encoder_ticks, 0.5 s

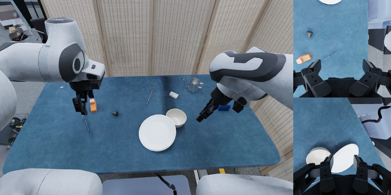R joints -2 -28 -7 -156 20 119 60, 339 -230 234, -8 37 -93, -81 51 27, 43. L joints 0 -41 -1 -154 0 112 46, 325 248 302, -2 1 -100, -100 2 2, 85. Camera -102 16 808, 69 0 -73, 2 -100 2
2025,1732,1965,277,2277,3399,2732,43,2049,1587,2042,295,2049,3328,2570,85

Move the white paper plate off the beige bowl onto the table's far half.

2027,1806,1922,241,2443,3458,2769,43,2049,1587,2042,295,2049,3328,2570,85
